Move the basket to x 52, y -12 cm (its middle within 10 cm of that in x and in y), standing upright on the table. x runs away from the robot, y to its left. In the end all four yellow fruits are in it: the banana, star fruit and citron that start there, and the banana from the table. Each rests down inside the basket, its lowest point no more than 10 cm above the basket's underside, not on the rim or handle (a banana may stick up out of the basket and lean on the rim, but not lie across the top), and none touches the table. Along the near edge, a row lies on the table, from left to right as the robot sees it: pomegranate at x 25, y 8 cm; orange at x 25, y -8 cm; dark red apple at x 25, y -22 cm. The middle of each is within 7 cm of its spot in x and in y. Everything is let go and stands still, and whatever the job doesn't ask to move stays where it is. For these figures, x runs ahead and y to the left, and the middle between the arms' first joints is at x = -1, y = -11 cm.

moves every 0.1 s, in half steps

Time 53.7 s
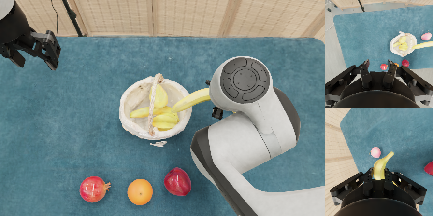C568 R546654323515593533467537413032e556541202 L440608319500600500600500492059e434539198

R481494499500494496490
R487496501500496496490
R488496500501496497490
R488496500501496497490
R488498500
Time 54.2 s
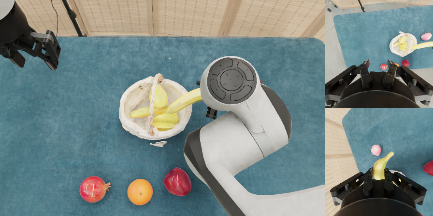C568 R542653323516593534472538412032e555541202 L440608319500600500600500492059e434539198

R488498500500496496490
R493498499
hold
R504498500
R504498500
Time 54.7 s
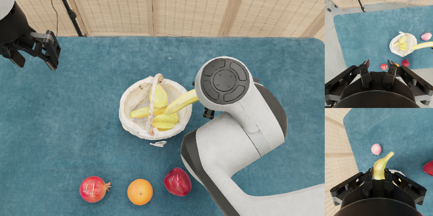C568 R541653323516592535474538411032e555541203 L440608319500600500600500492059e434539198

hold
hold
hold
R474510503
R448522508
R432540513
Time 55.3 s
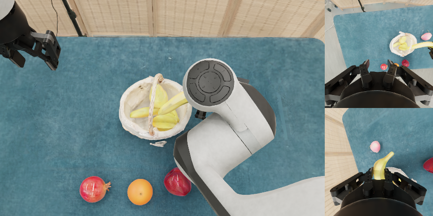C568 R534656323517592535474538411032e553542206 L440608319500600500600500492059e434539198

R442546514
R455540514
R456546508
R463548502
R470550500
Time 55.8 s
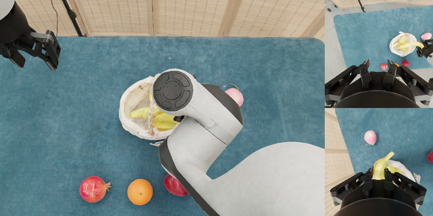C568 R522668325517592534474538411032e550545216 L440608319500600500600500492059e434539198

R479534503
R485526502
R490524499
R492524498
R495520498
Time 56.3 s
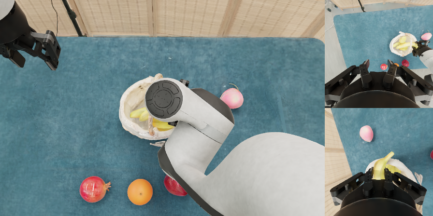C568 R519675324517592534474538411032e548547221 L440608319500600500600500492059e434539198

R493516499
R493514499
R494514501
R496514500
R498510501
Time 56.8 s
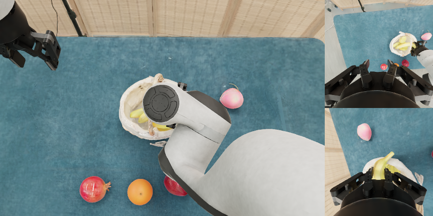C568 R518678324517592534474538411032e548548223 L440608319500600500600500492059e434539198

R498506501
R499502503501500502521
R498504501501500502521
R498504501501500502521
R498504501498500501515
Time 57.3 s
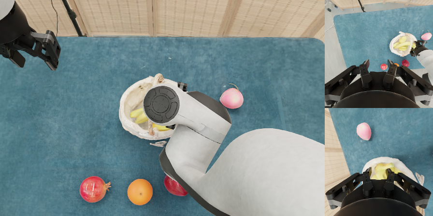C568 R518678324517592535474538411050e548549224 L440608319500600500600500492059e434539198

R500502500500500500507
hold
hold
hold
hold
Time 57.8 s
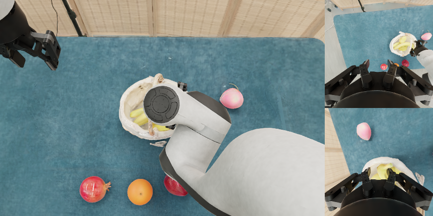C568 R518678324517592535474538411053e548548223 L440608319500600500600500492059e434539198

R504474500
R509448500
R521410497
R530398492
R545400491
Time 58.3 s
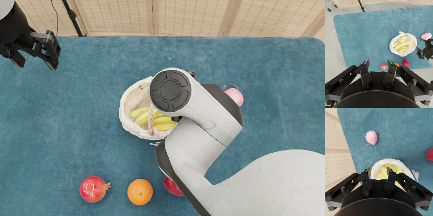C568 R523661324517592536473539412053e551544212 L440608319500600500600500492059e434539198

R554408491
R554422491
R546430493
R524464494
R506492494
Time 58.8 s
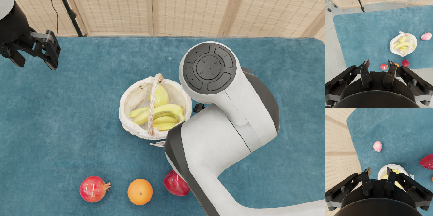C568 R533644323517592535474539412053e554540198 L440608319500600500600500492059e434539198

R496508497
hold
hold
hold
hold
